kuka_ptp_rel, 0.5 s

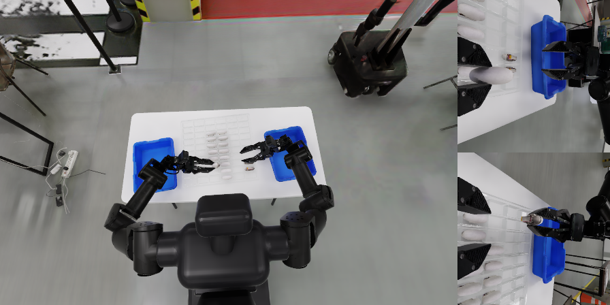R joints -31 -35 32 -68 -17 -14 81, 438 -116 167, -9 90 -43, 99 12 6, 40. L joints -20 41 -37 -90 21 3 -61, 397 51 146, 2 -91 -42, -100 -3 2, 22. Camera 6 -22 1328, 37 -2 -93, -5 -100 0

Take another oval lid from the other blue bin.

R: PTP_REL {A1 -12.20, A2 -0.10, A3 4.95, A4 9.11, A5 10.89, A6 -0.37, A7 3.62}
R: GRIP(40.4)
L: PTP_REL {A1 -8.12, A2 1.05, A3 -4.88, A4 -7.33, A5 -6.72, A6 18.65, A7 0.64}
L: GRIP(0.0)
